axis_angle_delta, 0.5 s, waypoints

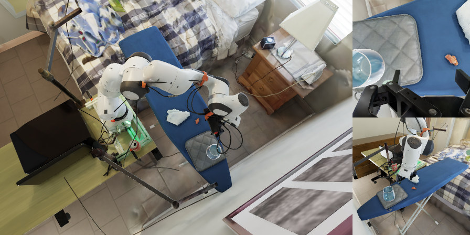R 409 -424 138, -33 7 -94, 26 97 -1, 87. Camera 75 -565 1271, 17 25 -95, 84 -55 0

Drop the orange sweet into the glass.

position: 3.6 11.5 -7.2; rotation: -0.02 0.47 0.88 42.3
